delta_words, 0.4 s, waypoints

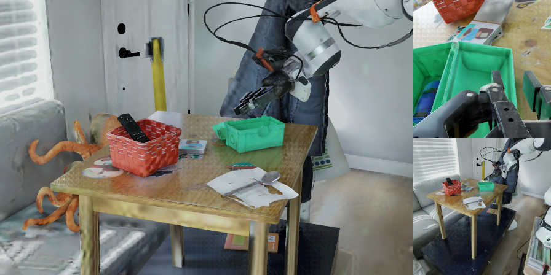R 97 421 1453, -74 38 -55, -48 27 83, 25. Camera 486, 0 33 95, 100 0 0

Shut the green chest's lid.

R right 13 down 3 away 16 tipnear 8 cw 5 tipright 1 close 1
